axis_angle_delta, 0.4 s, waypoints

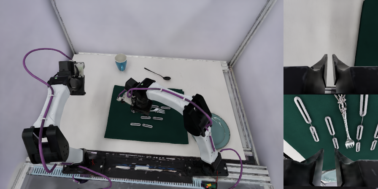R 267 -5 88, 8 5 -100, 95 -32 6, 24. L 333 337 180, 56 0 -83, 1 -100 0, 11. Camera -162 28 930, 55 0 -84, 1 -100 1

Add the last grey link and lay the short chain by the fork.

right position: 0.3 -1.3 3.1; rotation: 0.48 -0.22 -0.85 24.3; gripper: 2.5
left gripper: 1.0
